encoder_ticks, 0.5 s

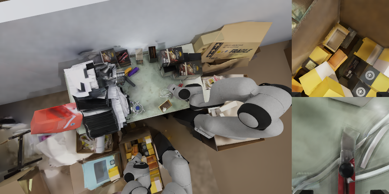R joints -62 12 47 -160 -69 161 1, 338 -240 75, 4 -17 -98, 99 11 2, 57. L joints 48 31 0 -161 -2 192 92, 213 450 -22, -1 0 -100, 5 -100 0, 74. Camera 448 41 1137, 6 -7 -100, -74 -68 1
1347,2184,2588,223,1261,3882,2058,57,2594,2395,2045,212,2026,4229,3091,74

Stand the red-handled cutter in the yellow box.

1416,2318,2506,295,1106,3821,2182,58,2594,2395,2045,212,2026,4229,3091,74
